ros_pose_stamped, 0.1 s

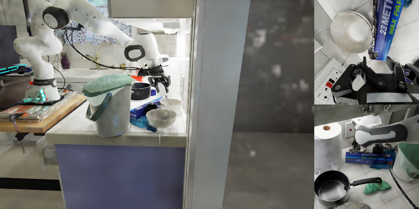R 742 -69 103, 28 19 -94, -86 49 -16, 56. Camera 754 -1189 396, -4 95 -32, 100 4 0
pose: {position: {x: 0.7423, y: -0.0695, z: 0.1032}, orientation: {x: -0.507, y: 0.845, z: 0.009, w: 0.172}}
gripper: {position: 0.0557}

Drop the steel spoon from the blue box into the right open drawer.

pose: {position: {x: 0.7411, y: -0.0727, z: 0.1044}, orientation: {x: -0.507, y: 0.845, z: 0.004, w: 0.169}}
gripper: {position: 0.0558}
